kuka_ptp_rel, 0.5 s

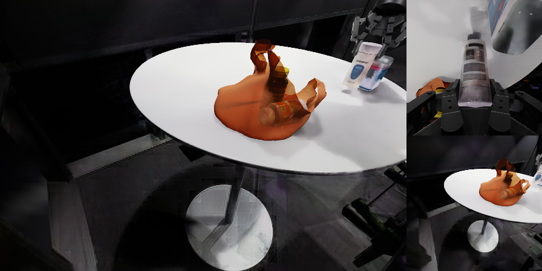R joints -221 -64 87 -75 -71 23, 507 -154 119, -23 62 -75, -94 -34 0, 41. Camera 264 528 261, 66 -42 -62, -52 -85 3

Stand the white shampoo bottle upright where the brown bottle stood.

PTP_REL {A1 0.02, A2 0.21, A3 -0.11, A4 0.00, A5 -0.07, A6 -0.17}
GRIP(0.8)
